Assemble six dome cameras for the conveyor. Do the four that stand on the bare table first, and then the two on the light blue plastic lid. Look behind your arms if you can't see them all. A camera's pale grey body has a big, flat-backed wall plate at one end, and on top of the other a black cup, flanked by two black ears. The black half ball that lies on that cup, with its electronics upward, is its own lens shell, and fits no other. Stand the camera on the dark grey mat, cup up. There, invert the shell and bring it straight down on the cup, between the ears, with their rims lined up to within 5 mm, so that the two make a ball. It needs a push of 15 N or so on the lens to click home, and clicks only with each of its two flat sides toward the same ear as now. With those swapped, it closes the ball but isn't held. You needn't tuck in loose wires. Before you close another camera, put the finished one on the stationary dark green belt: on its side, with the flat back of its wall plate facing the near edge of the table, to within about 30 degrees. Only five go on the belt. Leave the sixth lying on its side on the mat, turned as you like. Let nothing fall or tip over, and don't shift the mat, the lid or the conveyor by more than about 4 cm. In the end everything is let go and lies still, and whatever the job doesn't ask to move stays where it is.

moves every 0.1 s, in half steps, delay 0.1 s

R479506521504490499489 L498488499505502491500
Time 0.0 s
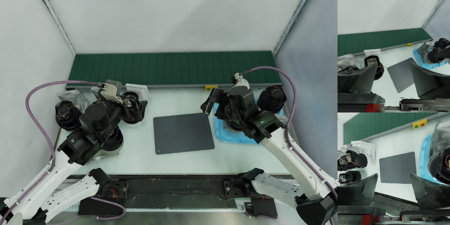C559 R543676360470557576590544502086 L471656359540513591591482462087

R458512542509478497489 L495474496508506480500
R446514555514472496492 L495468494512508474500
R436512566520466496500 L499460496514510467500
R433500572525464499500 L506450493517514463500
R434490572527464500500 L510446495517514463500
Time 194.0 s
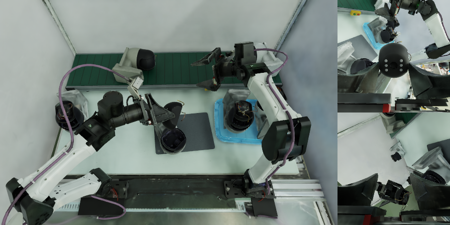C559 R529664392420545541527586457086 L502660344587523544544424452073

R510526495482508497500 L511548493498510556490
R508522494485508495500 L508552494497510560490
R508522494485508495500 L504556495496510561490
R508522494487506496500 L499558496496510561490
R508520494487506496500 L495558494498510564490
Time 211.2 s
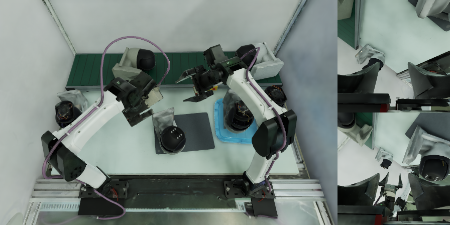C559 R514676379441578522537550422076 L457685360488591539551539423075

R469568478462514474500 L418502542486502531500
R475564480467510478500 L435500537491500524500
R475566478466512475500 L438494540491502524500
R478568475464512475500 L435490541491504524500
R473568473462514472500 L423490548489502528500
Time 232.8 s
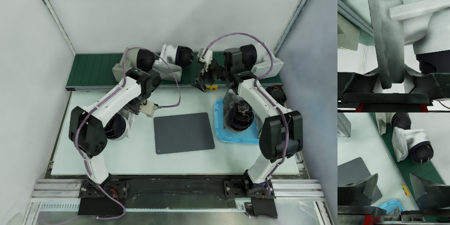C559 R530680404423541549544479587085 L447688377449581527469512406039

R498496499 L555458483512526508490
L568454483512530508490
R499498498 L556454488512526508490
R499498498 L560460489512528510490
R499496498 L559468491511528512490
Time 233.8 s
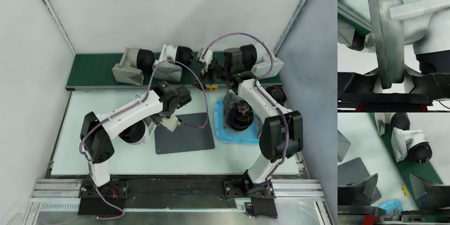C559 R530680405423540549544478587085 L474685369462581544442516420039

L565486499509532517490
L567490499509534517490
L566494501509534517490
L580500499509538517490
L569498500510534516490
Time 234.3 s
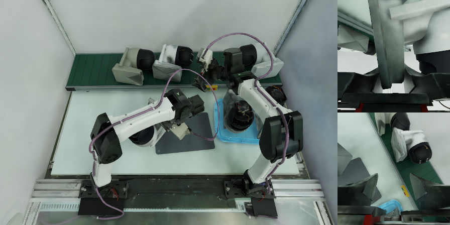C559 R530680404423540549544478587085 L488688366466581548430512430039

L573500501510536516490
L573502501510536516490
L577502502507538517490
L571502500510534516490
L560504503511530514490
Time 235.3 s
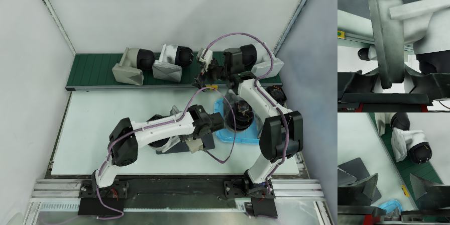C559 R530680404423540549544478587085 L509697361475581553414506450039

L523498507511518512490
L522496509512516510490
L522492509512516508490
L520492508512516508490
L518490510512514510490
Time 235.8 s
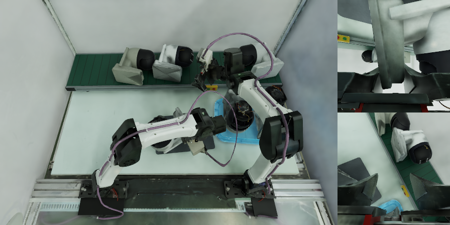C559 R530680404423540549544478587085 L512700361475581554412504453039

L514488508512514508490
L510486509512512510490
L507482511512512508490
L508482509512512508490
L507482511512512508490
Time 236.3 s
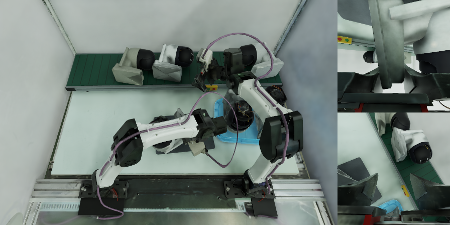C559 R530680404423540549544478587085 L513701361476581554411504455039

L505482510512510508490
L502482509510506507490
L497486510509504505490
L496490507507502504490
L496494505
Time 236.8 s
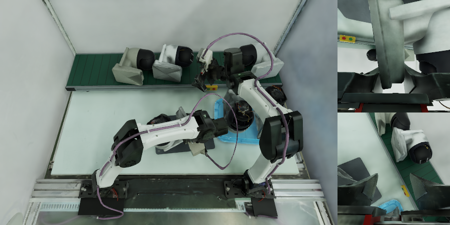C559 R530680404423540549544478587085 L514699362476578558409503459039

L496496501
hold
L496502499
hold
hold
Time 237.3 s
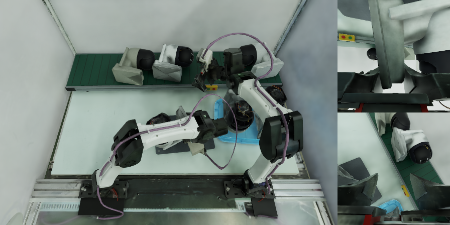C559 R530680404423540549544478587085 L514699362476577559408502460039

hold
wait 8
L498508508501510498490
L498518514503520497490
L498518514502520499490
L509510517504518495490
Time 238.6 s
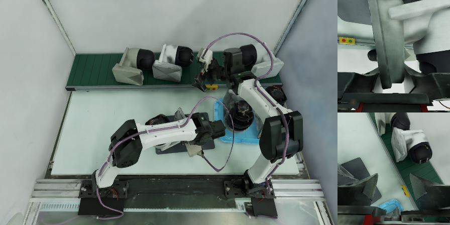C559 R530680404423540549544478587085 L512702361477577560407500464039

L520504518505514491490
L516510517504510493490
L508506515503506497490
L506504514
L506504514
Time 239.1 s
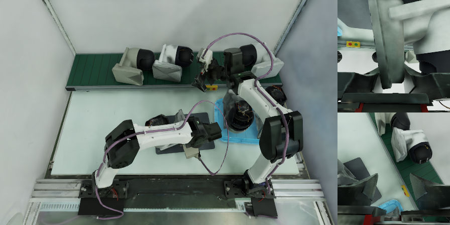C559 R530680404423540549544478587085 L513705362482577562404502470039

L502510513
L500512513
L500508513
L502504513
L503502511
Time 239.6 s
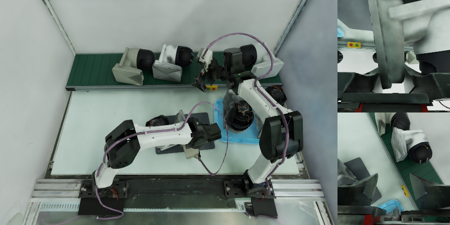C559 R530680404423540549544478587085 L514707362483577562404502471039

L502502513
L502502513
L503502511
L501502511
L502502509
L500502506
L501502504
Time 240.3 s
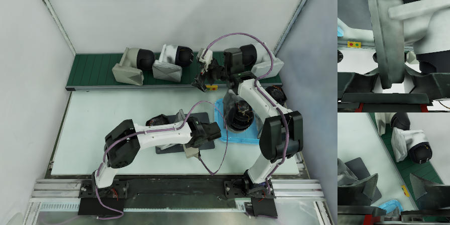C559 R530680404423540549544478587085 L514707363484576562404503471039

L499504502
hold
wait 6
L500502500500500500523
L500502500500500500523
L500502500498500499523
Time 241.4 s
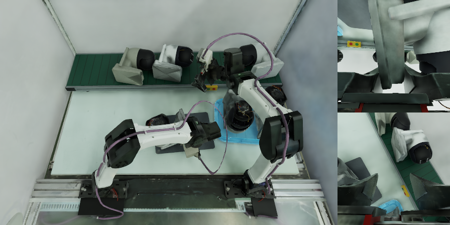C559 R530680404423540549544478587085 L513707364483575564404503471049

L504508495495500496500
L507512490493500496500
L508512488493502496500
L508512488493502496500
L515488471493500496500
L525462457495500496500
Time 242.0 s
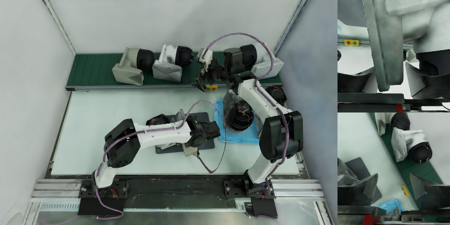C559 R530680404423540549544478587085 L513707365482574564404502471061

L533436445
L531442447
L517450443493494494525
L503460442490488491525
L498464449491486489519
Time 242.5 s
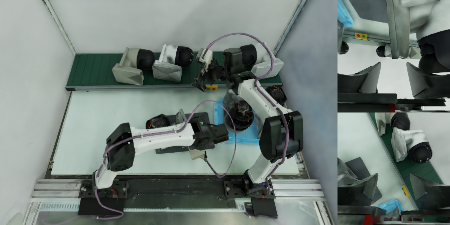C559 R530680404423540549544478587085 L519695357488576564404508472076

L499460448490484476500
L494462444489480467500
L490452443487476454500
L491432441488474444500
L493422441487474438500
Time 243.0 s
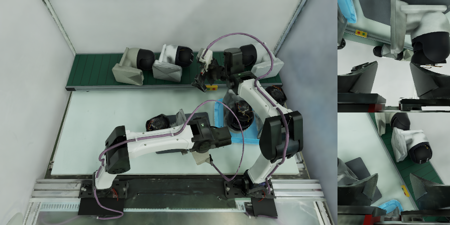C559 R530680404423540549544478587085 L518689349493580559409520463086

L493424441487474440500
L496434444486474442500
L497438447484474441500
L496436451485474439500
L497432455484476437500
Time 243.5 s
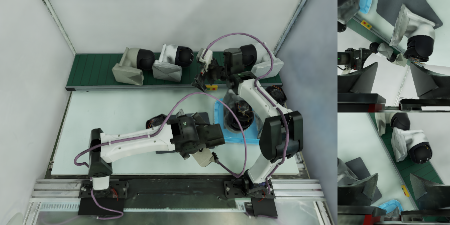C559 R530680404423540549544478587085 L515676340512583555426544450086

L495430461484478435500
L498432464484480435500
L497436470482480436500
L497438474482482436500
R483502474496492493500 L500442479480484440500
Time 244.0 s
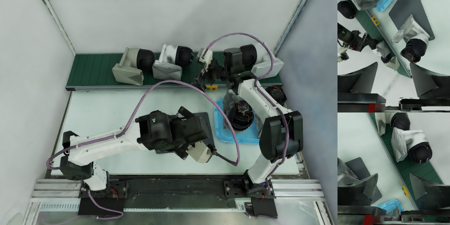C559 R530680404423540549544478587085 L511663335534579552451562439086

R466504448492484485500 L500442485482486442500
R460504440491480481500 L507452492484490449500
R456494430492478477500 L505452497484490449500
R464484433495478474500 L501450502484490449500
R475482444497482476500 L505452504485492454500
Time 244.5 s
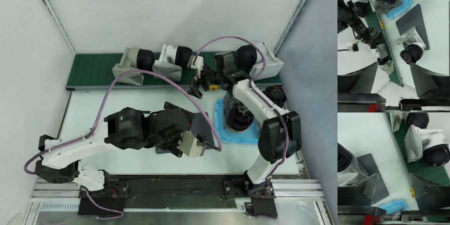C559 R522684395421550536532482593085 L506653333551571549472567432086

R475488438493480473500 L503440505484492447500
R478494435493476469500 L500436506484492441500
R475498432490472464500 L497432510482492436500
R473506429487470461500 L495426509481492432500
R471526429482470457500 L497424510481492430500
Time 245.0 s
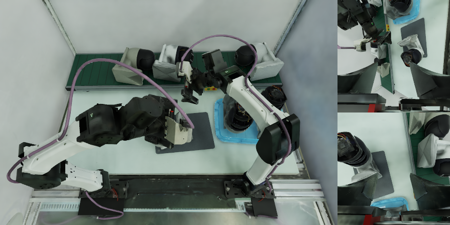C559 R514678382423561522512481597085 L500645335565559548495567426086

R475546424478470454500 L502428509481492430500
R472552419478472456500 L507436511484494435500
R470548418481472459500 L512438510485496437500
R474538427486478464500 L516442509488498444500
R472534433487478467500 L516444511487498446500
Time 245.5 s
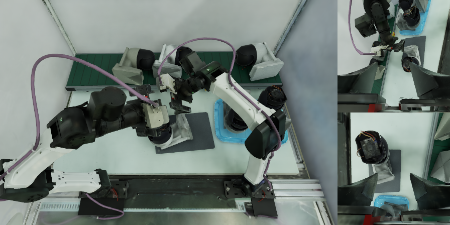C559 R504682367435576500488490599085 L493636337577540551522558421086

R470534434487480467500 L513442512489498447500
R468532438488480469500 L511444512489498447500
R484530457491488474500 L504440514490496443500
R502524480494496479500 L500434515490494436500
R516516501496502484500 L494432519489492432500
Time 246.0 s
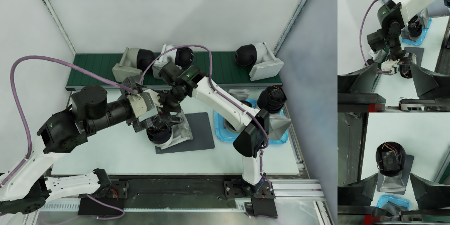C559 R495685354446583486472498596085 L489632340581524554540545420086

R514512510499504489500 L492428520488494430500
R513512512498504491500 L492424520488494428500
R511514514498504491500 L490422520490494428500
R509512511498502493500 L493426517492496431500
R506508508 L495434515494498438500
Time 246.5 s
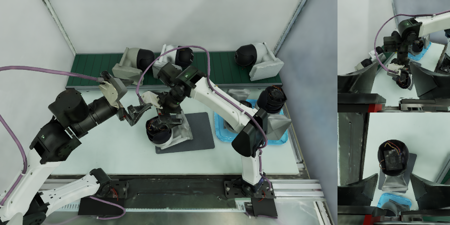C559 R496686353449585485473500596085 L482625344578501563561521424086

R505502506 L498436514496500444500
R503498503 L505442506500504458500
L505446506500504465500
L503452505501504469500
L500458508501502469500
